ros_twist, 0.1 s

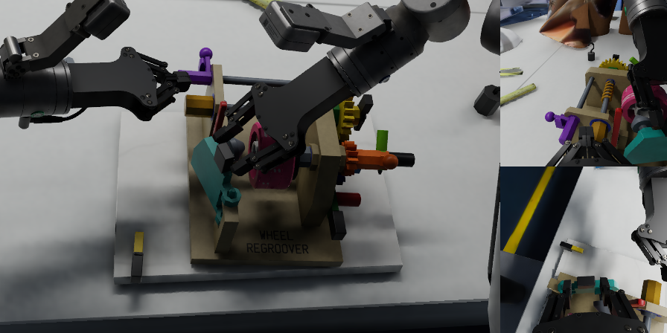R 427 51 156, -25 73 -64, 95 32 0, 37. L 529 97 148, 26 -94 -20, -96 -26 0, 0. Camera 2 203 750, 55 -23 -81, -12 -97 19

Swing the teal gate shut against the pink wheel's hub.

right_twist: {linear: {x: -0.009, y: 0.010, z: -0.012}, angular: {x: -0.05, y: 0.09, z: 0.00}}
right_gripper: {position: 0.000}
left_twist: {linear: {x: 0.000, y: 0.000, z: 0.000}, angular: {x: 0.00, y: 0.00, z: 0.00}}
left_gripper: {position: 0.000}
